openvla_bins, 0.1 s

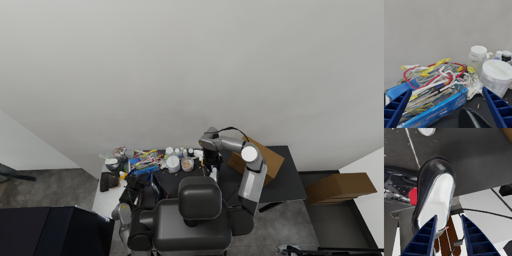R 148 279 1156, 21 77 61, 98 -12 -17, 34. L -329 291 1191, 24 -63 74, 97 21 -13, 102. Camera 1352, 1 -55 -84

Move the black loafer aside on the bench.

128 130 128 122 133 131 86 128 128 128 128 128 128 255
